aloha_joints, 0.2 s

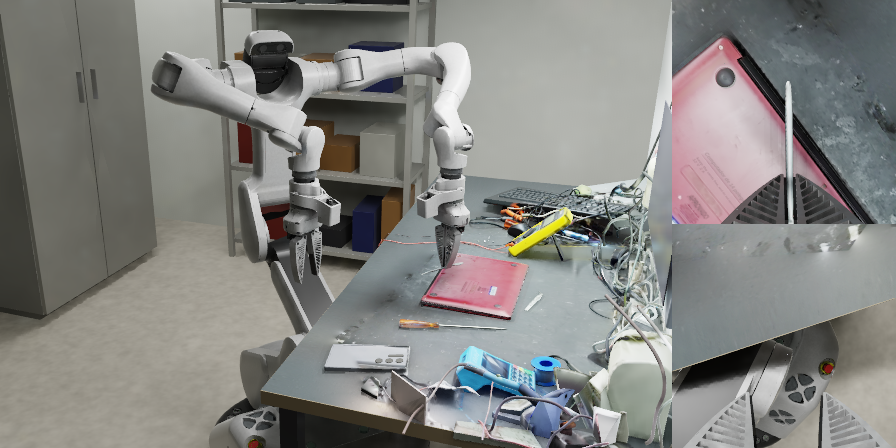R joints 25 -35 -122 -105 163 -45 -55, 164 -93 96, 1 0 -100, 42 -91 0, 52. L joints -27 61 130 -114 -30 49 -53, 208 293 66, 1 1 -100, -100 -9 -1, 5. Base. Camera 1627 -753 810, -84 42 -34, 45 89 0
[-0.470, 1.058, 2.266, -1.982, -0.519, 0.848, -0.932, 0.04, 0.434, -0.618, -2.133, -1.841, 2.851, -0.793, -0.954, 0.43, 0.000, 0.000, 0.000]

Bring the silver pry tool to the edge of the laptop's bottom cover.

[-0.464, 1.028, 2.260, -2.027, -0.507, 0.846, -0.933, 0.00, 0.434, -0.618, -2.133, -1.841, 2.851, -0.793, -0.954, 0.44, 0.000, 0.000, 0.001]
